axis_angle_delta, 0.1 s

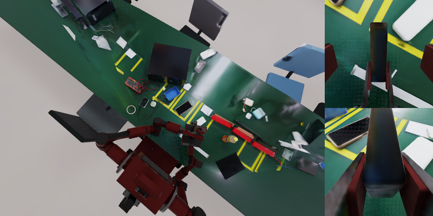R 493 -80 120, 75 43 -50, 50 -87 0, 24. L 524 -62 188, 18 10 -98, 50 -87 0, 80. Camera 288 94 1472, 15 12 -98, 62 -79 0

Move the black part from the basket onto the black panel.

right position: 1.6 -4.3 0.0; rotation: 0.29 -0.03 -0.96 5.2; gripper: 0.0
left gripper: 8.0
